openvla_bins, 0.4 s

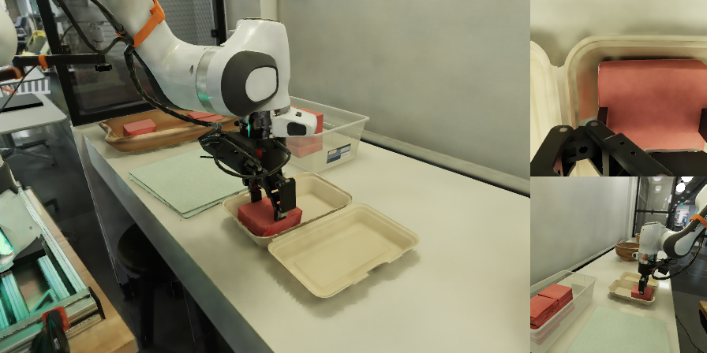R 6 75 693, 4 90 43, -54 -34 77, 78. Camera 409, -5 -89 -45

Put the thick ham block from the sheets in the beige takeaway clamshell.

128 128 128 128 128 128 108
